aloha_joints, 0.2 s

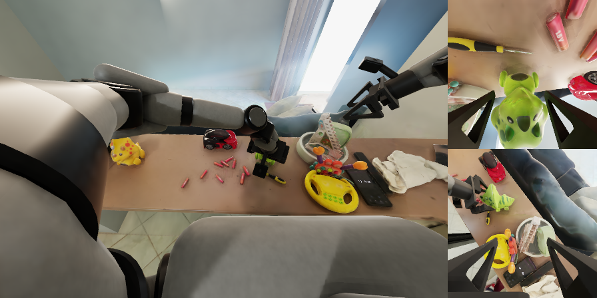R joints -70 94 -55 -110 50 31 -58, 458 -339 254, 34 43 -84, 79 -61 0, 89. L joints -72 21 -83 -105 -61 -22 -57, 440 -111 68, 42 -19 -89, 42 91 1, 90. Torso joints 709. Base. Camera 64 61 491, 69 -1 -73, 0 -100 0
[-1.264, 0.364, -1.447, -1.837, -1.064, -0.388, -0.990, 1.00, -1.214, 1.644, -0.961, -1.911, 0.866, 0.548, -1.016, 0.99, 0.709, 0.000, 0.000, 0.000]

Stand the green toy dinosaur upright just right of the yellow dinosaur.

[-1.254, 0.355, -1.452, -1.822, -1.074, -0.387, -0.984, 1.00, -1.214, 1.644, -0.961, -1.911, 0.866, 0.548, -1.016, 0.99, 0.709, 0.000, 0.000, 0.000]
